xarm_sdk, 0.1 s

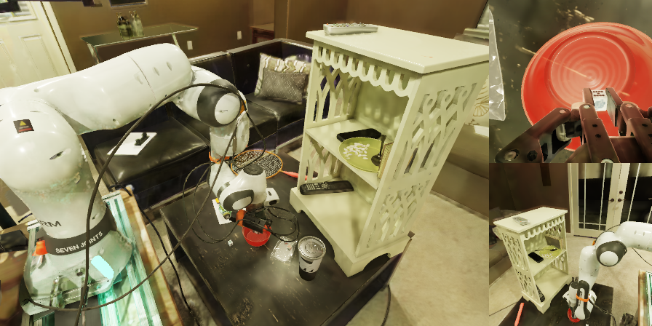R 501 118 28, 7 6 -100, -53 85 1, 15. Camera 114 -496 895, 40 71 -58, 86 -51 -4
arm.set_servo_cartesian([500.5, 117.7, 28.0, 179.4, 5.4, -148.3])
arm.set_gripper_position(154)

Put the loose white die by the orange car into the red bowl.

arm.set_servo_cartesian([500.6, 115.7, 26.8, 180.0, 5.1, -148.3])
arm.set_gripper_position(0)
